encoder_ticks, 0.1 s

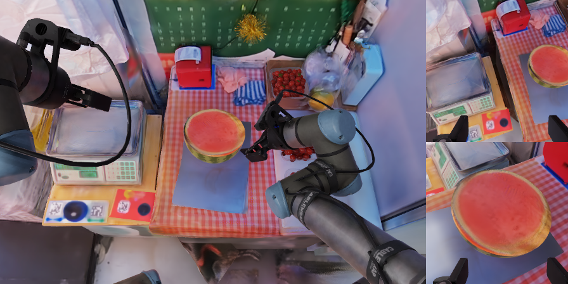R joints -63 -91 -133 -15 110 332, 473 -113 161, 31 53 -79, 87 -49 0, 88. L joints -70 -66 -98 -87 77 35, 424 252 451, 39 -13 -91, -30 -95 0, 88. Camera 73 -2 977, 43 0 -90, -1 -100 0
1329,1011,536,1883,3296,5822,88,1248,1301,928,1055,2927,2443,88

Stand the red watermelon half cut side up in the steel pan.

1329,1011,536,1883,3296,5822,87,1231,1227,919,1080,2881,2586,88
